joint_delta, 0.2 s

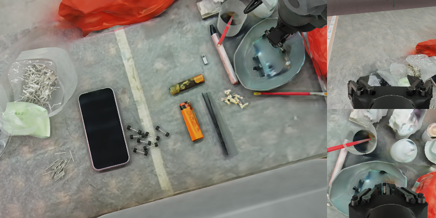R joints 46 54 -141 96 120 -21 2, 388 -340 17, 0 0 -100, 48 -88 0, 16. L joints 117 -70 -71 -136 -24 34 31, 291 331 220, 77 -21 -60, -25 -97 2, 89. Camera 110 -20 1092, 19 -5 -98, -26 -97 0

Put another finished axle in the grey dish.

R500504497500502501499500
